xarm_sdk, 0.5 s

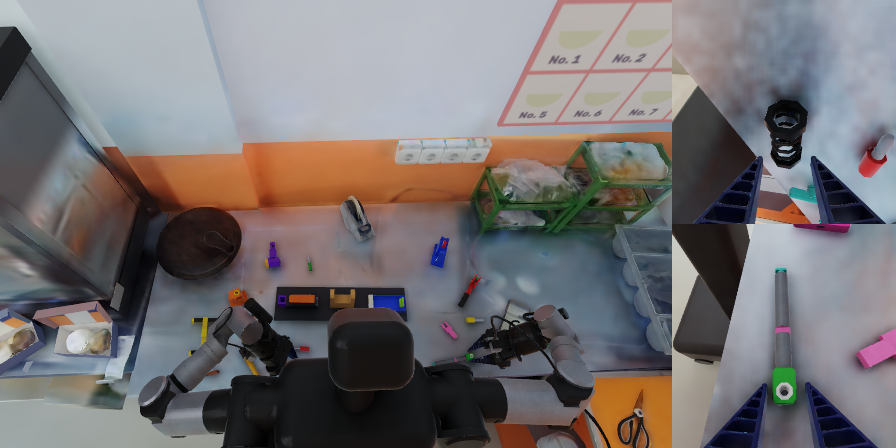R 173 -424 23, -9 70 -71, 99 13 0, 32. L 160 160 29, -26 -42 -87, 96 -23 -18, 40. Camera -100 49 1320, 53 -3 -85, -5 -100 1
right.set_servo_cartesian([173.0, -424.3, 22.5, 179.9, -44.9, 97.5])
right.set_gripper_position(267)
left.set_servo_cartesian([159.7, 160.1, 28.5, -168.2, 27.3, 82.0])
left.set_gripper_position(331)

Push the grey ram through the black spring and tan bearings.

right.set_servo_cartesian([170.8, -417.5, 15.9, 180.0, -45.0, 97.4])
right.set_gripper_position(266)
left.set_servo_cartesian([157.5, 157.3, 20.8, -168.1, 27.3, 82.2])
left.set_gripper_position(324)
